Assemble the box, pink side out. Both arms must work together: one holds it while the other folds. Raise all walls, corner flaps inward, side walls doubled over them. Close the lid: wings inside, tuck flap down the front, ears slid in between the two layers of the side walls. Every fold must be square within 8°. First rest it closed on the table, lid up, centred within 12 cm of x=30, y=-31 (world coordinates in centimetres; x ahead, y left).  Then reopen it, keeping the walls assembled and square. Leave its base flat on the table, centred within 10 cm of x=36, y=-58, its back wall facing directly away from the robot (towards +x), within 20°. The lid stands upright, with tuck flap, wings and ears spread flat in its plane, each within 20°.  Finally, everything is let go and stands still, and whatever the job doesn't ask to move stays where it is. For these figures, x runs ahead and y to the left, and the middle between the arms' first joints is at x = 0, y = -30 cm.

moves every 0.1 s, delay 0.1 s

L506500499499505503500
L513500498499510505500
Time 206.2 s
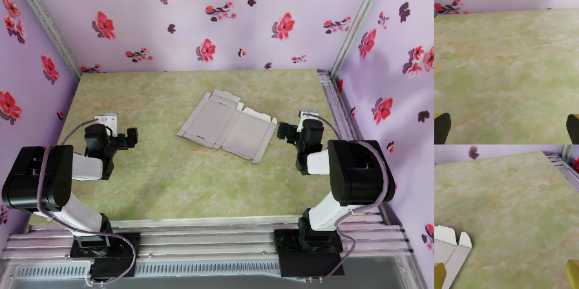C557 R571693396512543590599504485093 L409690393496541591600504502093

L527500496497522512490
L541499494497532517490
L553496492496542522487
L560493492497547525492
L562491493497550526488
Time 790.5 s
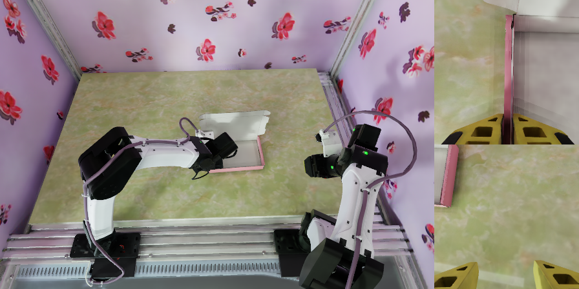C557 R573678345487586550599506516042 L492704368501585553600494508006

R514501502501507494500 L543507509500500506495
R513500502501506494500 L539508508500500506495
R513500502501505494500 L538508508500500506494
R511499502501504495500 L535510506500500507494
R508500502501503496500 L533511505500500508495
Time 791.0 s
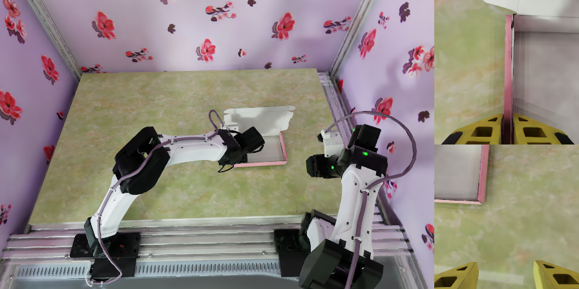C557 R575679345492586550599503512042 L513703374504584553600493505006

R505500501 L529512504500500508495
R502500501 L524513503500499508495
L517514501500499508495
L512514500500499508495
L505516498500499509495
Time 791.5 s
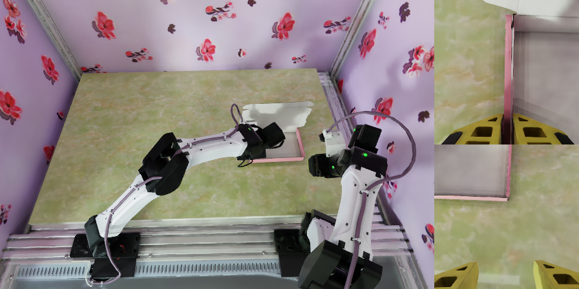C557 R577679346496586551600500509042 L528703377505584554600492504006

L501516497500499508495
L496517496500499508495
L495517496500499507495
L496515496501499506495
L497515497501499506494
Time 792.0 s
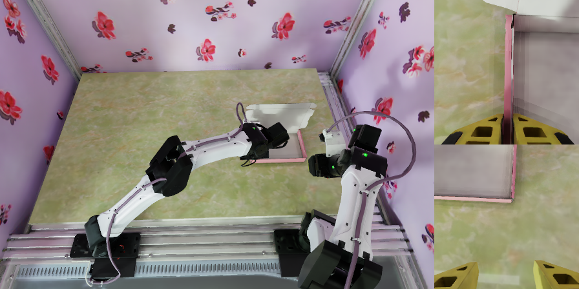C557 R577679346496586551600500509042 L529704377503585552600495504006

L498515497501499505495
L498514497501499505494
L498514497501499505495
L498513497501499505494
L498508498501499503494
L497505499
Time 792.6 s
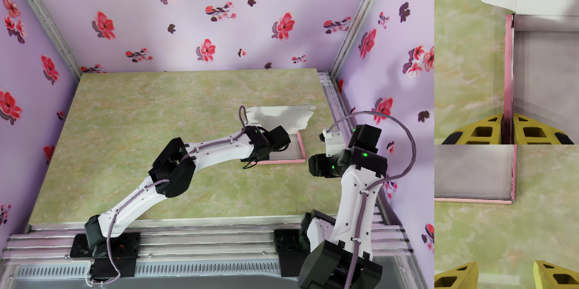C557 R577679346496586551600500509042 L529706377500584554600497504006

L497505499
L497505499
L497505499
L498505499
L498505499
L498505499
L498505499
L498505499
L498505499
L498505499
L498505499
L498506499
L498506499
L498506499499500502505
L498506499
L498506499499501501508
L498506499
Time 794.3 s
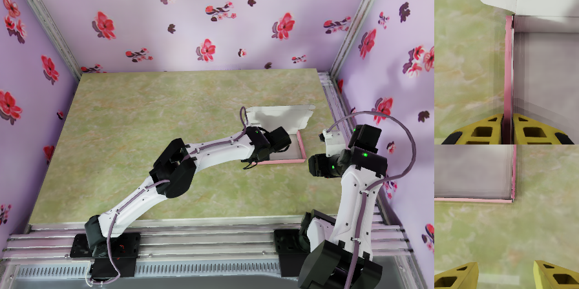C557 R577679346496586551600500509041 L529706377499584555600497505006

L498506498
L499506497
L499506496497501500500
L499506496496501500514
L500506496496501500500
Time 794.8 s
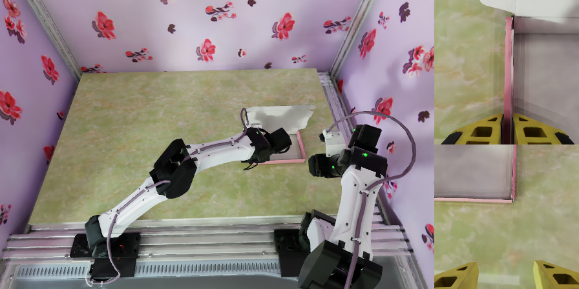C557 R577679346496586551600500509041 L529706377498583556600499505009

L501502497497501499496
L500500500500500500490
L500500500
hold
hold
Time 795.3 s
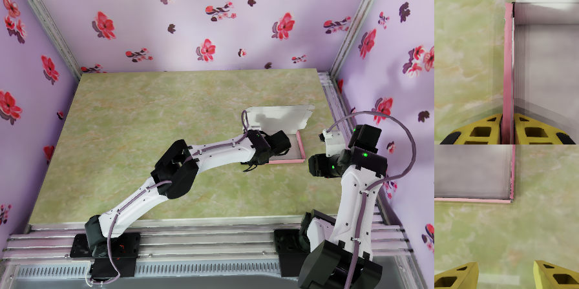C557 R577679346496586551600500509041 L529709377497583556600500505008

hold
hold
hold
hold
hold
hold
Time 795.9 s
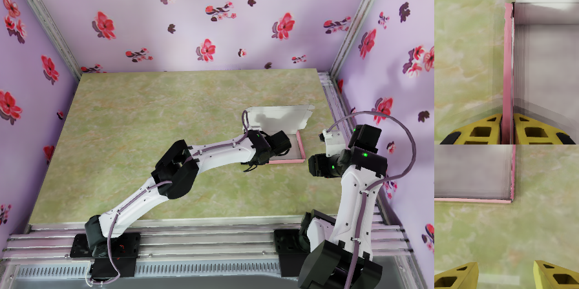C557 R577679346496586551600500509041 L529709377497583556600501505008

L500499500
L500498500
L500496500
L500495500
L500494500
L500493500500500499506
